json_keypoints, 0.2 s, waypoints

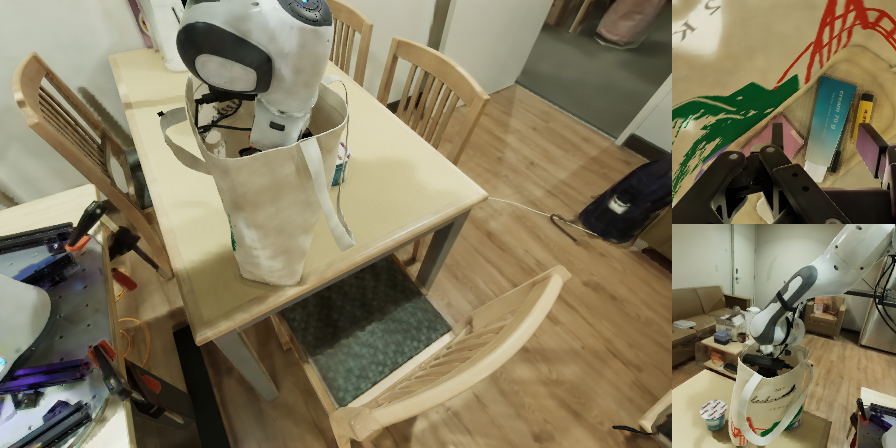R 489 75 158, -12 34 -93, 98 17 -7, 56. Camera 358 -417 605, 31 54 -78, 87 -49 1
{"arm": {"points": [504.1, 34.5, 269.4, 451.8, 68.6, 160.1, 526.8, 81.8, 154.9]}}

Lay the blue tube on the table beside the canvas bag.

{"arm": {"points": [508.2, 31.5, 227.7, 462.3, 62.7, 114.6, 537.3, 77.7, 114.2]}}
